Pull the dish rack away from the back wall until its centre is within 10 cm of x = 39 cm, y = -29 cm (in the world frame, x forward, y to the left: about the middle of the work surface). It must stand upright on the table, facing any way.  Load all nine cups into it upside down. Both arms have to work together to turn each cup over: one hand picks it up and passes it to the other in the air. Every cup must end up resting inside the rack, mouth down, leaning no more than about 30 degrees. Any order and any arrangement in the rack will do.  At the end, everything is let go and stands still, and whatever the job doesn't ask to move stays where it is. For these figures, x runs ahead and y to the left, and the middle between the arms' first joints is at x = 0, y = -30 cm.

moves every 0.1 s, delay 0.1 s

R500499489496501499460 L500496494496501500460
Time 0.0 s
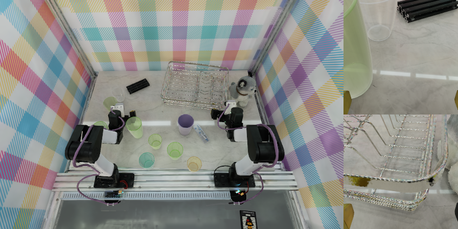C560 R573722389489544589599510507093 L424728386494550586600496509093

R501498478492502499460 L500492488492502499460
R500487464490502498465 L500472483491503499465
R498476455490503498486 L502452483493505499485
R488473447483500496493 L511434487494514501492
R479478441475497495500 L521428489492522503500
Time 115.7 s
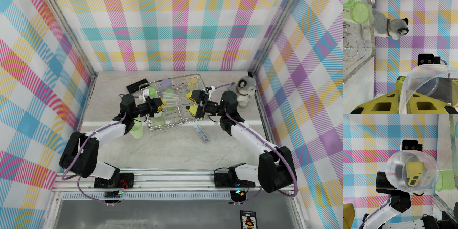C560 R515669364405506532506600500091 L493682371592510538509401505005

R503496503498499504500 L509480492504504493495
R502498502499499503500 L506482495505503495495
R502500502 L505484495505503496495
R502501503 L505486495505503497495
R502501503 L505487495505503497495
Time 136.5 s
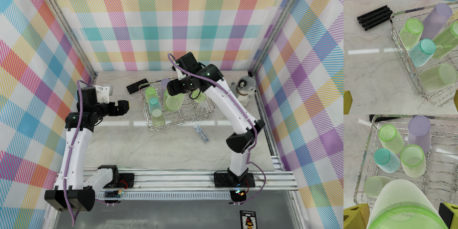C560 R504661378465581548588511546063 L434672364525567570597480485092

R486545517504496492490 L484515491490503520500
R494542511500498494490 L493513493492504513500
R499535505498499494490 L500511496493505508500
R501517503500499496490 L503511496493504504500
R501508503501499497490 L504513496493503502500
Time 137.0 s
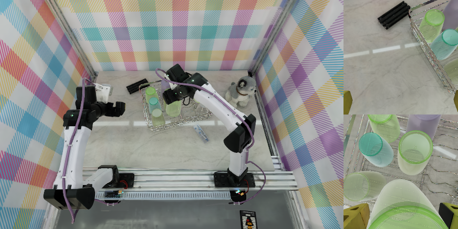C560 R501678381472585545587502550063 L428671364512571569598500483092

R502504502 L504514495492502501500
R502503501 L504514495492501500500
R503504501500500497490 L504514495492501500500
R503504501500500497490 L504514495492501500500
R503504501500500497490 L503512495493501499500
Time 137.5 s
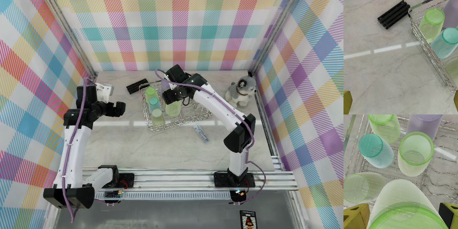C560 R500678381472584546586502550063 L429671364512572568598502481092

R503504500 L501508496495500499500
R502504500 L501504497
R502504500 L501501498
R501504499
R501504499
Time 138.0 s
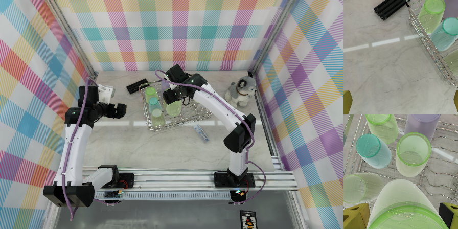C560 R501678381473584547586500550063 L429674362512576564598501481092

R501504499
R501504499
R501504499
R501504499
R501504499
R500504499
R500503499
R500503499
R500502499
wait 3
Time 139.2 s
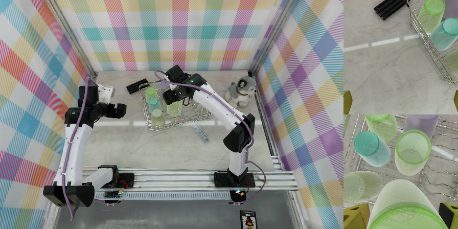C560 R501679381474585546586499550063 L429674362512576564598500481092

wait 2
R496501505504500503490
R493503511507500506490
R492515511507500506490
R492515511509500508490
R493512510509500509490
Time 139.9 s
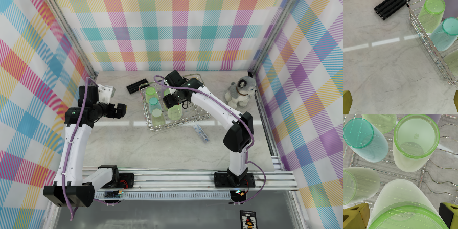C560 R501690381477587543586498550063 L429674362512576564598500481092

R493508510510500509490
R493498510510500510490
R494501508508500508490
R496507505505500505490
R500513500501500503490
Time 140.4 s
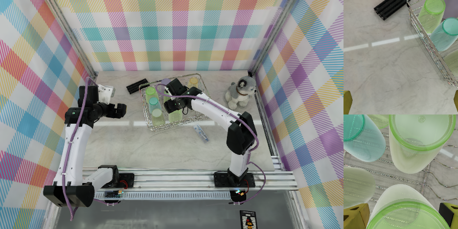C560 R501699382475585546586498550063 L429674362512576564598500481092

R501512498
R502510495
R503510494497500500490
R503509493496500500490
R503510493496500500490
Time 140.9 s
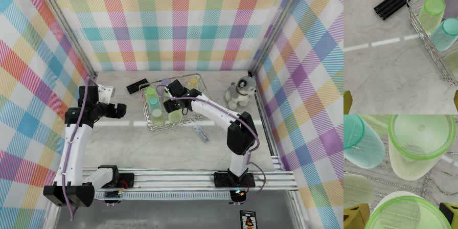C560 R500699383473583549586498550063 L429674362512576564598500481092

R503510493496500500490
R504509493496500500514
R504509493496500500510
R504509493496500500509
R501501496
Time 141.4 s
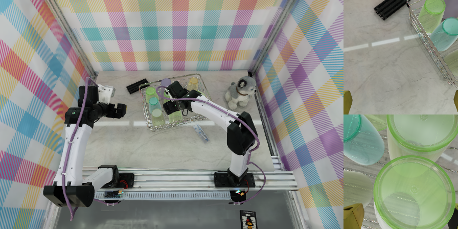C560 R501702382474584548586498551073 L429674362512576564598500481092

R500496499
R500495500
R509489490499501500500
R517482479498501497500
R528467467498501499500
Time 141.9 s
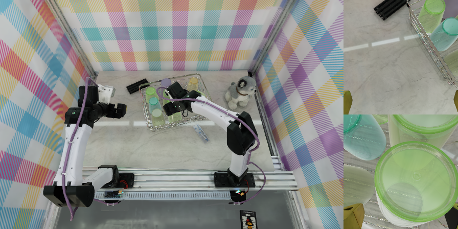C560 R502703380474586545586499551073 L429674362512576564598500481092

R534451461
R549449465502503504519
R561456472503505506519
R573471479502507504511
R580478486502508502500
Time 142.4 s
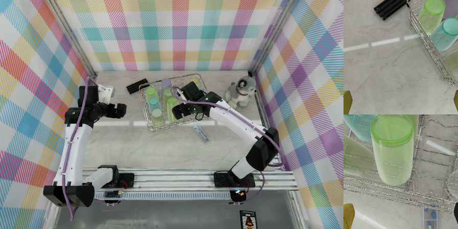C560 R518687368472584547588503547091 L429674362512576564598500481092

R577479487504507501500
R574479486505506501500
R569478487506505501500
R566478490507505501500
R555481493507504500500
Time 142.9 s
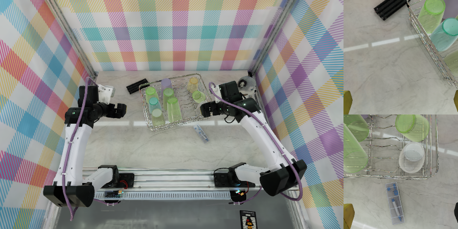C560 R552678365479580557596505529092 L429674362512576564598500481092

R546484495507503499500
R533488498506501498500
R527490501506501496500
R514493501505499496500
R506494501504497497500
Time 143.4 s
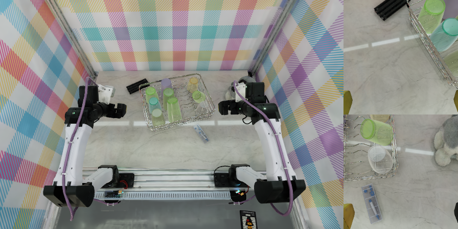C560 R570674364486576563598503518092 L429674362512576564598500481092

R501494500504497498500
R501494500503497498500
R501495500503498498500
R501495500503498498500
R501495500503498499500
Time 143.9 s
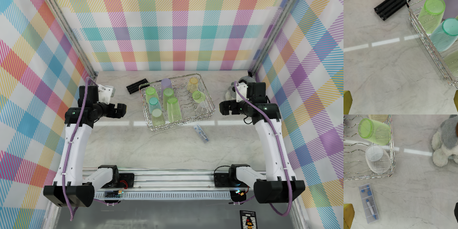C560 R570673364486576564598501520092 L429674362512576564598500481092

R501496501503499499500
R501497502
R500499502
R500499503
R500499503
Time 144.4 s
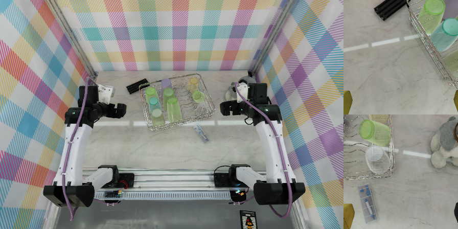C560 R571672363486575565598500521092 L429674362512576564598500481092

R500498503
R500498503
R500498503
R500499502
hold
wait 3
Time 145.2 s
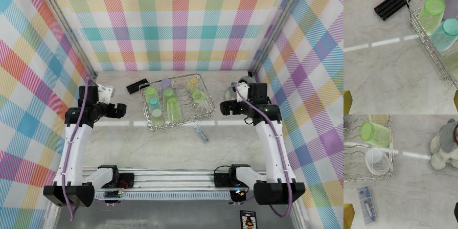C560 R571672364486574566598500521092 L429674362512576564598500481092

R509504508495509496500
R518507516491518491500
R518508535490530486500
R513504548490538483500
R494505554495540483479
R483508556500541482479
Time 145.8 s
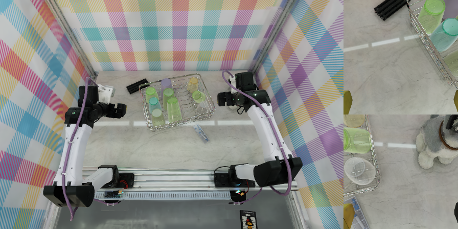C560 R571675377507580559599490501087 L429674362512576564598500481092

R468516546504536483489
R460520538508532483500
R455523528510527483500
R452523524511523483500
R453523522512519486500
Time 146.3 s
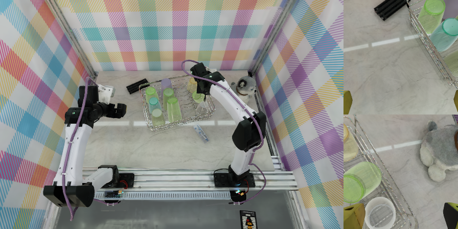C560 R548686397536575556593476471072 L429674362512576564598500481092

R455523521512517487500
R469526517511514492500
R480530513509510496500
R499527500503507495500
R507522495500505494500
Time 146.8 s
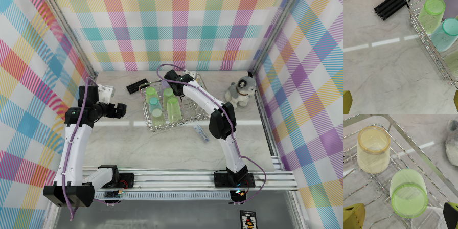C560 R529698406545567559588479457072 L429674362512576564598500481092

R507518494499504492500
R507512495499503492500
R505506497500503493500
R505506497500503493500
R506506497500503493500
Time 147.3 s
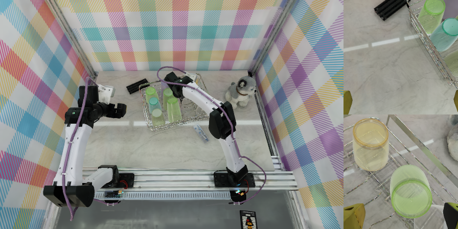C560 R529701406546567557587478456072 L429674362512576564598500481092

R505506497500502493500
R505506497499502493500
R504506496499501494500
R502503496499500495500
R502499496499500497500
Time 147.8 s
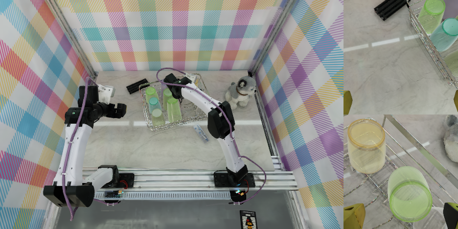C560 R530703406550565557585476453072 L429674362512576564598500481092

R502499497
R503500498
hold
hold
hold
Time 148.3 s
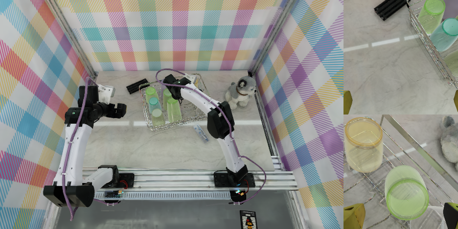C560 R530703405552564557584473453072 L429674362512576564598500481092

R502504505501499504500
R504509511503498508500
R509516513502499507500
R510513516504499508500
R511503516504499506500
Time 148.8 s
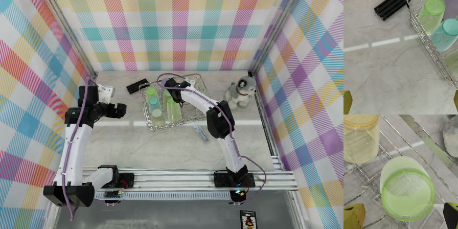C560 R533711405553565554584470454072 L429674362512576564598500481092

R511502511503498504500
R505494508503498505500
R501490508503498505500
R500489508503498506500
R500489508503498506500
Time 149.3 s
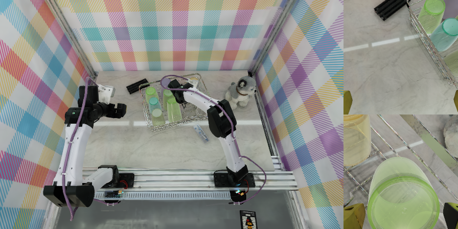C560 R536714406554565554583469455071 L429674362512576564598500481092

R500489508503498506500
R500489508503499506500
R500490508504499505460
R499490507504500505460
R499491503503500503460
R498493500502499501460
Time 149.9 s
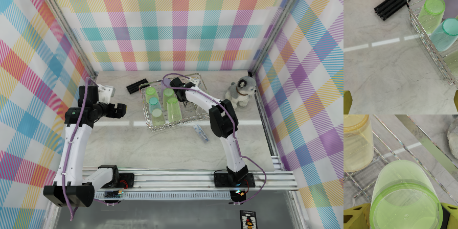C560 R537713408550566556585473455058 L429674362512576564598500481092

R498495499501500500460
R499500494494500505490
R499503490487501510490
R500500491484502515490
R502494494484504518490
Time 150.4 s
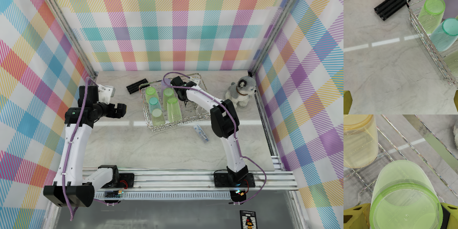C560 R536713408545572553587477457058 L429674362512576564598500481092

R503496495484505519490
R502502493483506518490
R501507492482506518490
R501513491482505518490
R502521492481505517490
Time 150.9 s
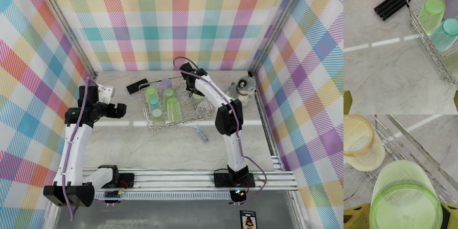C560 R538703411525586544589498454058 L429674362512576564598500481092

R503527493480505516490
R503523500485505512490
R502519504490505508490
R500519501492504504490
R497520497492503502490
